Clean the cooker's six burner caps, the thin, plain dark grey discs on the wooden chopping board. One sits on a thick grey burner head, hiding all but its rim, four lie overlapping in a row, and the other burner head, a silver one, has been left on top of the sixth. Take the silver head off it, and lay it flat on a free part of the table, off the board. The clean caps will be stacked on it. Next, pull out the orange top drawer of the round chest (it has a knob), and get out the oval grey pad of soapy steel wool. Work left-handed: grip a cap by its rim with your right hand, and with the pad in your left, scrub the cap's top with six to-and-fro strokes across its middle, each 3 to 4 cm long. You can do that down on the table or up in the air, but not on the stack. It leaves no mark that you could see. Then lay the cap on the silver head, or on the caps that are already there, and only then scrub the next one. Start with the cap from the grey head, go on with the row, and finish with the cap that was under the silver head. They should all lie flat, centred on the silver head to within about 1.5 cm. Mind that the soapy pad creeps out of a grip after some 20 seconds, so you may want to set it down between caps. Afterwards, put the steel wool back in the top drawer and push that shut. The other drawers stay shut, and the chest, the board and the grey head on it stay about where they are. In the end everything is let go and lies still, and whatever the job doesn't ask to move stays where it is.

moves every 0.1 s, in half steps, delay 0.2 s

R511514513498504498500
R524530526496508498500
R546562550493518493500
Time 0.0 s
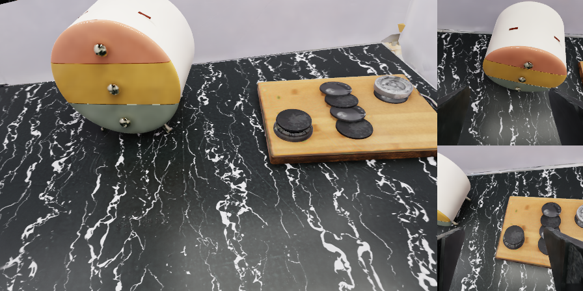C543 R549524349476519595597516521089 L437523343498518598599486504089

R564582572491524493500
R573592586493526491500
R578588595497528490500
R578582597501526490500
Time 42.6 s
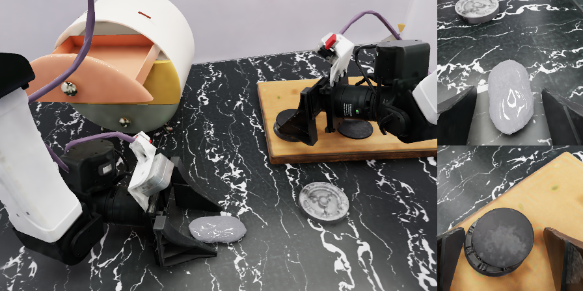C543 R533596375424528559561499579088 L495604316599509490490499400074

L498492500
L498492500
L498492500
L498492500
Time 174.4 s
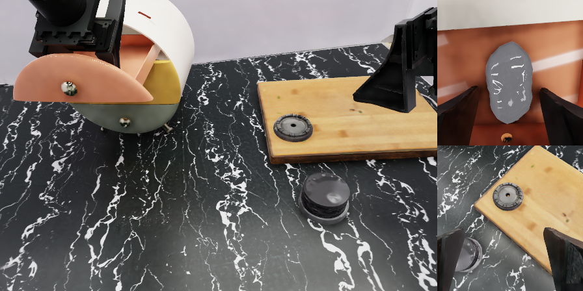C543 R554561349438537569574499567089 L451560362509586550599499484069

L500442498514498497500
L502404498524496496500
L500366500533494495500
L497342484543492494500
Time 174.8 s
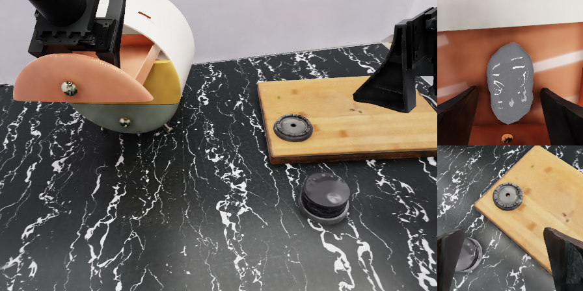C543 R554561349438537569574499568089 L451560362509586551599499485070

L493342461547492494500
L488388403547494494500
L483432364549498494500
L480496354557498493500
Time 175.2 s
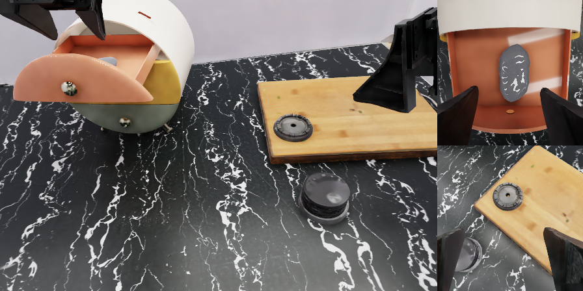C543 R554561349438537569574499567089 L450541361508575566599499488070

L484520378571500492500
L494548447579498489500
L505558506581498489500
L512532567567498490500
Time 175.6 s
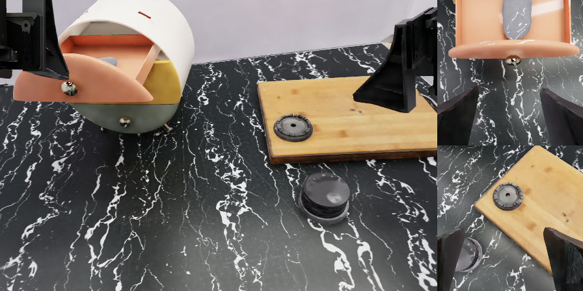C543 R554561349438537569574499568089 L446545333510558581599500488070

L518498596553500492500
L521456612541500495500
L521446610532502497500
L516454602524502498500
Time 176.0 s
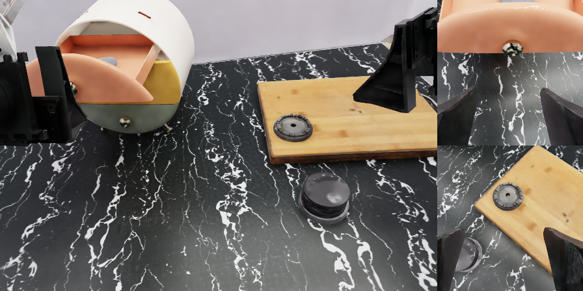C543 R554561349438537569574499568089 L446558336510539592599499489070

L516448600522504498500
L518440602522506498500
L520440602520506498500
L519442604520506500500
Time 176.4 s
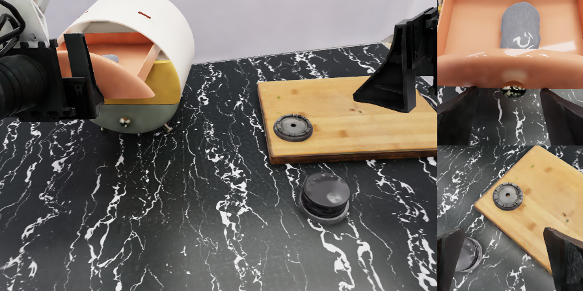C543 R554561349438537569574499568089 L447560349508536593600499491070

L520444602518506500500
L517448588518506500500
L514450571518506500500
L513450559518506500500
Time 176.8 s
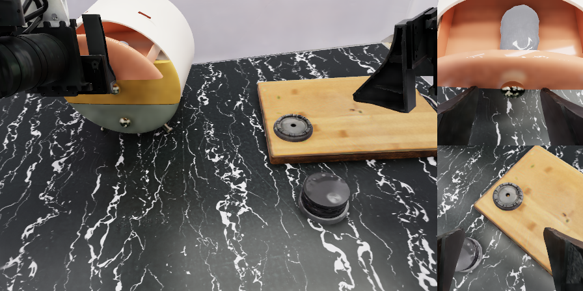C543 R554561349438537569574499568089 L449559362508535593600499491070

L511450555516506499500
L511452555516506499500
L512454553514506499500
L510456543514506501500
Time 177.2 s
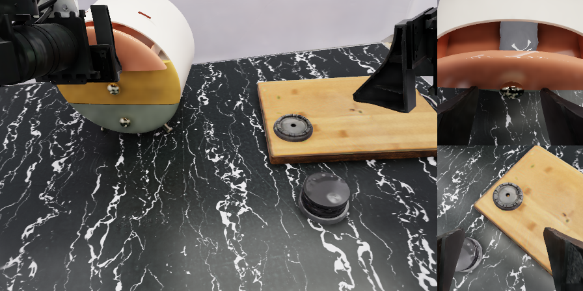C543 R554561349438537569574499568089 L450559368509533594600499491070

L509458533514506501500
L508458525514506501500
L508458523514506501500
L508460523512504501500
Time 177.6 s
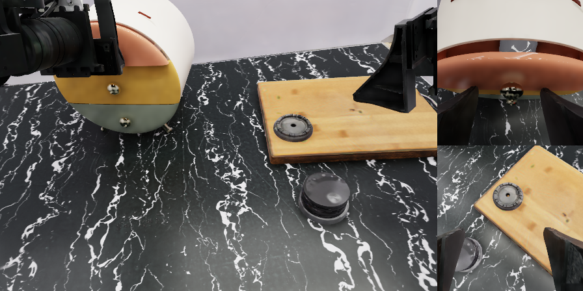C543 R554561349438537569574499568089 L450558371509533594600499491070

L506460523512504501500
L506464519512504501500
L503476512508504501500
L501490506
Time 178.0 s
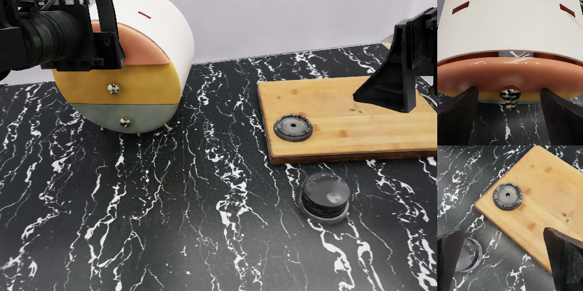C543 R554561349438537569574499568089 L451555373510530595599499490070

hold
hold
hold
hold
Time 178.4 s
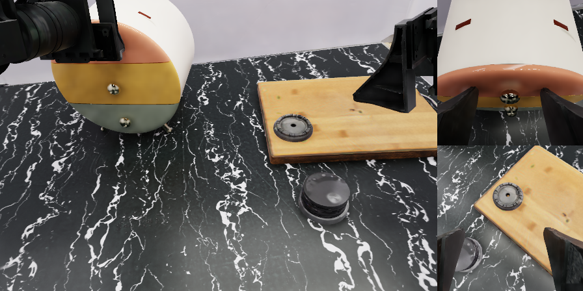C543 R554561349438537569574499568089 L451553374511527596599500488070

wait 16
L498498476
L496492451
L492484407
L485476364
L483480364
L488492385
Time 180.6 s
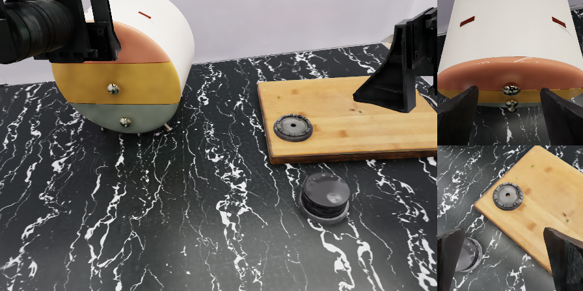C543 R554561349438537569574499568089 L450550369512526596599500488070

L490520431492496501500
L489552459484494503500
L492560475482494502500
L494552481486494503500
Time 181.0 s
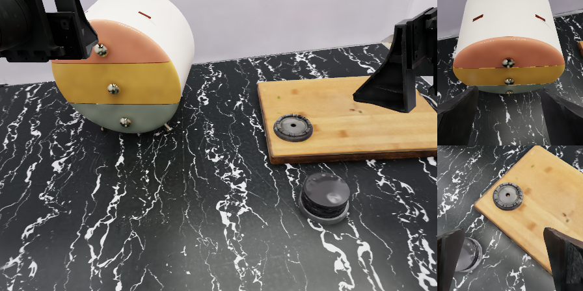C543 R554561349438537569574499568089 L449541355514520597599499486070

L495544484488496501500
L495542484490496501500
L497534486490496499500
L497516490494496499500
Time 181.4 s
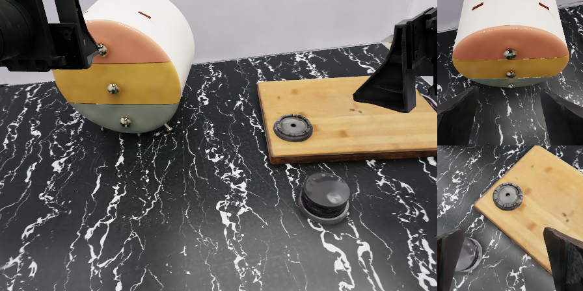C543 R554561349438537569574499568089 L449545354513524596599500487070

L499498494
L498492498
L498490500
L500494500
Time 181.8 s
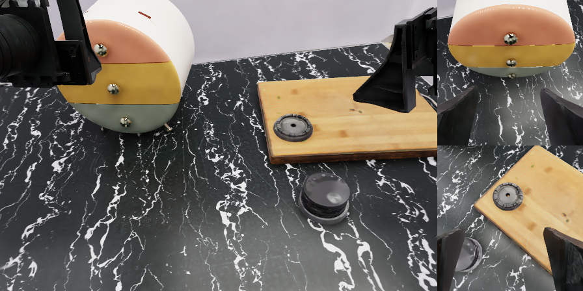C543 R554561349438537569574499568089 L448549352511529595599500489070

hold
hold
hold
hold
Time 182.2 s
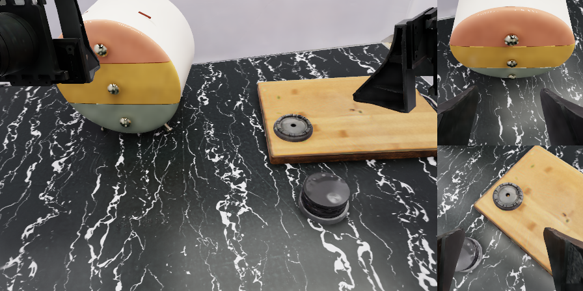C543 R554561349438537569574499568089 L448548352511528595599500489070

hold
hold
hold
hold
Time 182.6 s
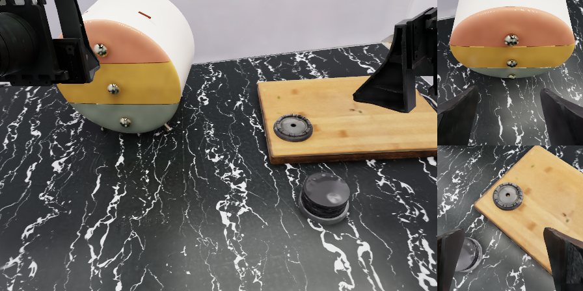C543 R554561349438537569574499568089 L448548352511528595599500489070

hold
hold
hold
hold
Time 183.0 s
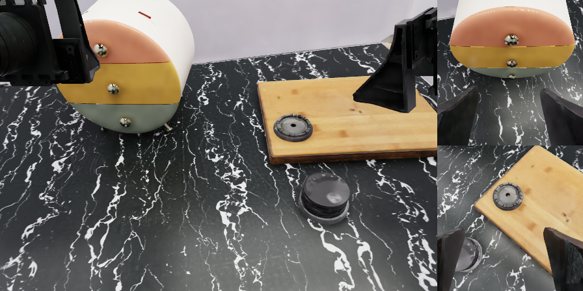C543 R554561349438537569574499568089 L448548352511528595599500489070

hold
hold
hold
hold
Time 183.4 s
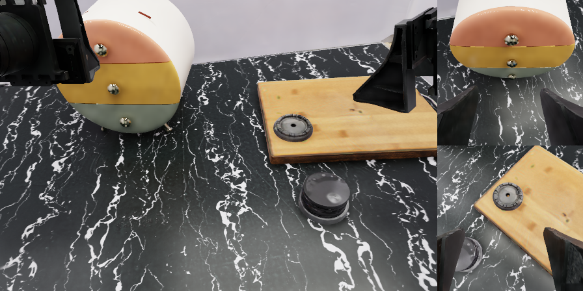C543 R554561349438537569574499568089 L448548352511528595599500489070

done
